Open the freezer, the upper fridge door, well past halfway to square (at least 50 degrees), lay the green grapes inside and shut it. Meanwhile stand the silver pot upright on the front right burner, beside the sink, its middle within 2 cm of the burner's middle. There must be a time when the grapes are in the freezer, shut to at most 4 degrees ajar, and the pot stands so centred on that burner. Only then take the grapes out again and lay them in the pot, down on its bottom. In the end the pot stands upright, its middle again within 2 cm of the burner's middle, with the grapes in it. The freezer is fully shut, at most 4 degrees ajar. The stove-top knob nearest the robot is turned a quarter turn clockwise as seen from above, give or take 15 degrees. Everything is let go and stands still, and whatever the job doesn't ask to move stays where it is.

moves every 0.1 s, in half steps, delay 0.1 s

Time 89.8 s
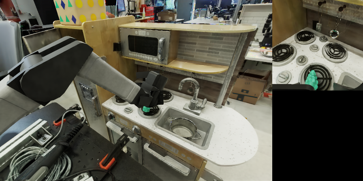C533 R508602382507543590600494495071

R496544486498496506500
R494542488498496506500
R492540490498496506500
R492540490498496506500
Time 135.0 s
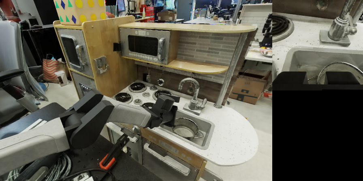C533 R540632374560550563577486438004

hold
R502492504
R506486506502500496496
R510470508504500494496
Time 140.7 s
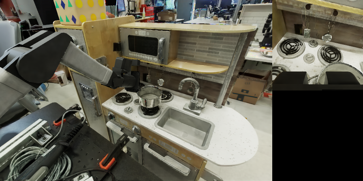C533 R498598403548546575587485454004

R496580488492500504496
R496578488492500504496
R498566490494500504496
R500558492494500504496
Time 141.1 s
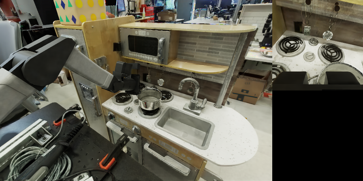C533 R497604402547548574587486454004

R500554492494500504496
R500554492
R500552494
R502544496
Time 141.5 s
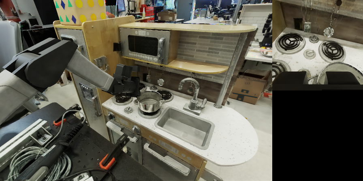C533 R497607402547549574588486454004

R502540496
R502536496
R504534498
R504534498498500500514
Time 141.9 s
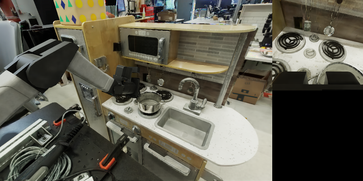C533 R497608402547549574588486454004

R502528498498500502507
R500514500498500500506
R502502502500498500494
hold
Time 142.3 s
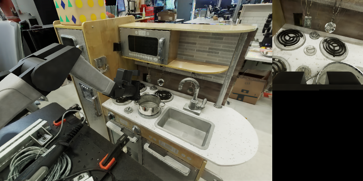C533 R497611402547549574588486454010

R498506498
R498508498
R498508496
R498506496
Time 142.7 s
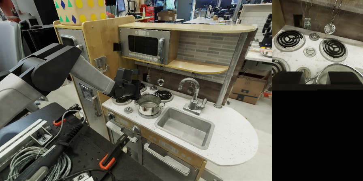C533 R497611402547549574588486454010

R498504498
R500504496498500500506
R500504496498500500506
R502504496500500500506
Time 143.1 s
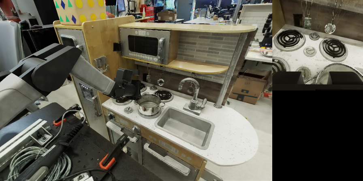C533 R497611402547549574588485454015

R504502496
R504504496
R504502496
R504502496
R504502496
R504502496
R504502496
R502502496
hold
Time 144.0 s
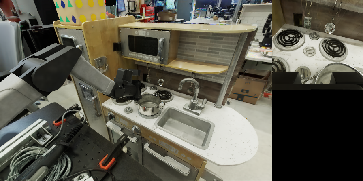C533 R498611402547549573588485454016

hold
hold
hold
hold
hold
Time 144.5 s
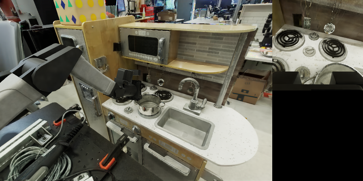C533 R498611402547549574588485454016

R500496500
R500488502
R504474506502500498500
R506462510504500496500
R508436512506500496500
R508410512506500496500
R490382504506500496500
R476348498508500494500
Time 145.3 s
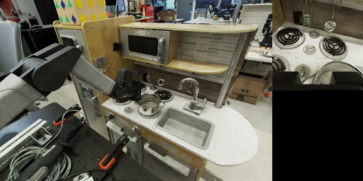C533 R496609399546552572588486455016

R482358504510500492500
R460362496510502494500
R426378475504502498500
R406396473502500502508
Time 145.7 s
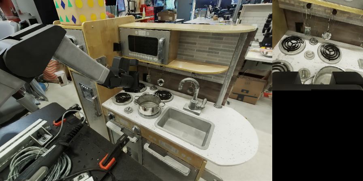C533 R492595395546551573588485455016

R408394489506500500508
R416398495510502500500
R442420495508504500500
R440428493508504502509
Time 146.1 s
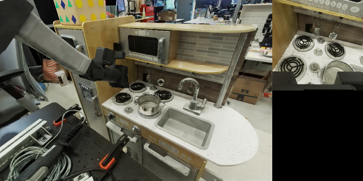C533 R478585393543551574589487457025

R432432493510504502509
R416428491510502502506
R432428501512502502500
R434424503514502500509
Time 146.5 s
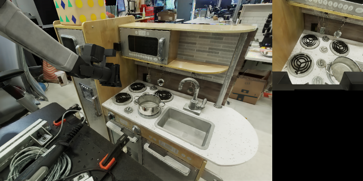C533 R467582391540552575590490458035

R430426499514504502509
R418426495514504502506
R432432501514504502500
R434432499514504502507
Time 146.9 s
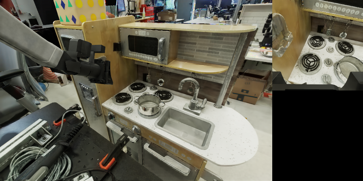C533 R455577391538551577591493459043

R432432495514504502507
R426434493514504502505
R436436497514504502500
R446440497512504502500
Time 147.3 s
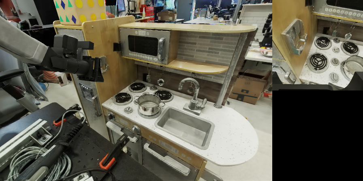C533 R446573390537550579592495460049

R456446494510506502500
R458450492510506502500
R462454492510504502500
R468458492508504502500
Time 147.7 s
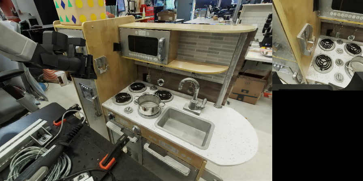C533 R440570390536548580592497460049

R472460492508504502500
R478460494508504500500
R478460494506504500500
R476462494506504500500
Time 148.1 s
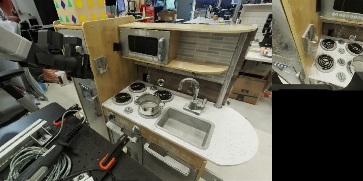C533 R438569390536548580592498460049

R474460494508504500500
R476458494508504500500
R482460494508504500500
R486462494508504500500
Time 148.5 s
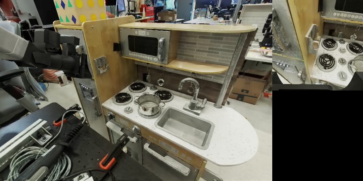C533 R436568390536548580591499460049

R488466494506504500500
R488466494506502500500
R488466494506502500500
R488466494506502500500
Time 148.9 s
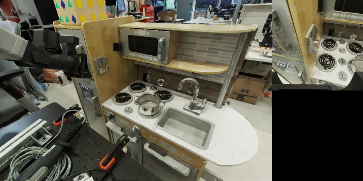C533 R435567389536547580591499459049

R492468498506502500500
R496482498
hold
R500504498
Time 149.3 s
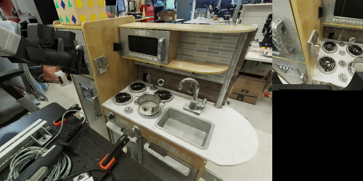C533 R435563389537545581591500458049

R500504498
hold
R496500506504494498500
R492496512508488498500
R486488524516474496500
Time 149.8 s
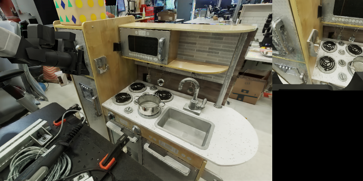C533 R435563389537544582591501458049

R480484532522464496500
R474486536524454494493
R476494534522450494493
R478506532520450494493
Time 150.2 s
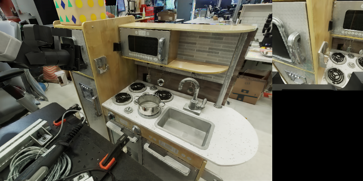C533 R431555396523526594597504476039

R476518532516448494500
R472528530514446494495
R472524530518446494500
R472514532520448492500
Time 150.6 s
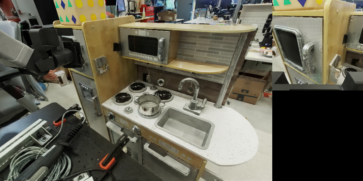C533 R427554401501512599600504499035

R474506534520452492500
R475500550518460494500
R481492558516468494500
R489494550510478494500
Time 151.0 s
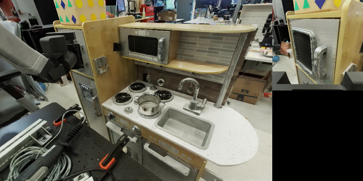C533 R422554407480503598598502519035

R494498544506486496500
R494500542506490496500
R498508542502492498500
R494514536500494498500
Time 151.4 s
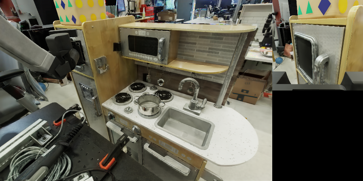C533 R423552411478500598598500522035

R492514532500494498500
R494512530
R496512532
R498512532
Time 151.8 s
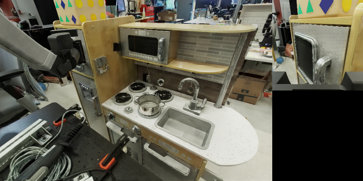C533 R421552414477500597597500523035

R498514530
R500514524
R502514520
R502514518
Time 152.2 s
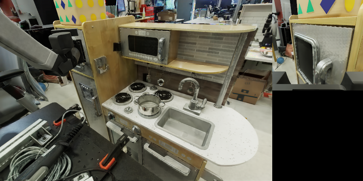C533 R421552416476500597597500524035

R502514518
R502514516
R502514516
R500512510
R500506506
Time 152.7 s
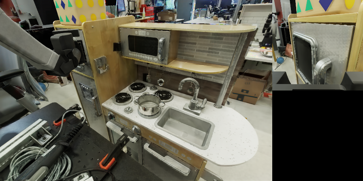C533 R421554417476501597597500524035

R500500504
hold
hold
hold
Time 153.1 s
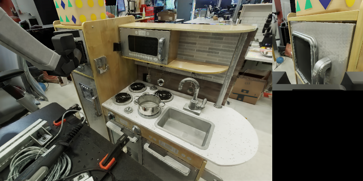C533 R421554418476500597597500524035

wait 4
R486496492500506500500
R474494482500512502500
R452494465500524502500
R439490449500536502500
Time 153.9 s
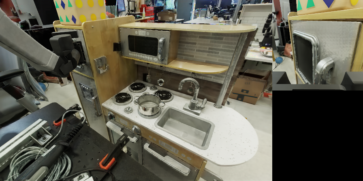C533 R418556417480501598598499520035

R443478453502534502500
R442474455504538502500
R444472455504544504500
R462474460504542504500
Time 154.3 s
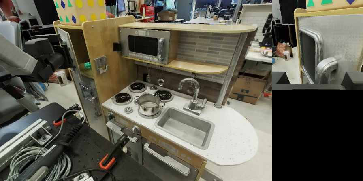C533 R405557411495503600600499505035

R462472464506542504500
R464472466506544504500
R470472458506542504500
R477470452506534504500
